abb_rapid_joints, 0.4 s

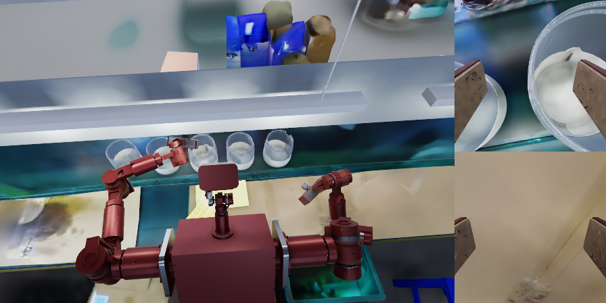R joints 159 -59 -87 -115 38 133 -25, 338 -427 104, 25 -1 -97, 59 -79 16, 74. L joints -31 81 0 -76 -52 72 -62, 641 171 209, 62 -5 -78, -18 -98 -8, 59. Camera -180 -13 1280, 57 -2 -82, -6 -100 -2
T_ROB_R: MoveAbsJ [158.5,-59.1,-86.5,-115.4,38.1,132.6,-25.0], vmax, fine, tool0;
T_ROB_R: g_MoveTo 74.0;
T_ROB_L: MoveAbsJ [-31.4,81.5,0.4,-75.9,-51.8,72.4,-61.8], vmax, fine, tool0;
T_ROB_L: g_MoveTo 58.8;

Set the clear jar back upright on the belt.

T_ROB_L: MoveAbsJ [-33.2,80.7,-0.9,-78.8,-53.1,75.2,-62.2], vmax, fine, tool0;
T_ROB_L: g_MoveTo 74.0;
